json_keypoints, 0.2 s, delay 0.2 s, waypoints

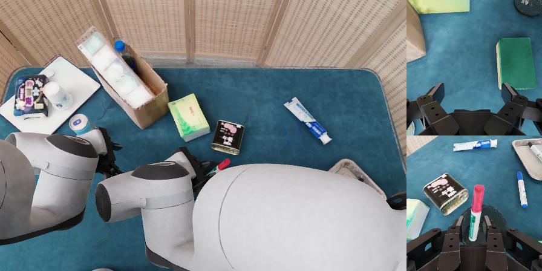R 337 -26 133, 38 -58 -72, -84 -55 1, 28. L 368 225 76, 20 -42 -88, -90 -43 0, 83. Camera 161 -7 865, 36 -1 -93, 4 -100 2
{"right": {"points": [291.4, 44.1, 219.5, 356.7, -12.7, 133.0, 316.9, -38.9, 133.3]}, "left": {"points": [343.2, 275.3, 182.5, 320.9, 202.7, 76.2, 414.2, 247.3, 76.5]}}

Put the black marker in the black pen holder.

{"right": {"points": [294.5, -12.1, 314.5, 350.0, -53.3, 213.6, 311.1, -80.7, 214.6]}, "left": {"points": [342.8, 275.4, 182.3, 320.8, 202.8, 76.0, 413.8, 247.2, 76.3]}}
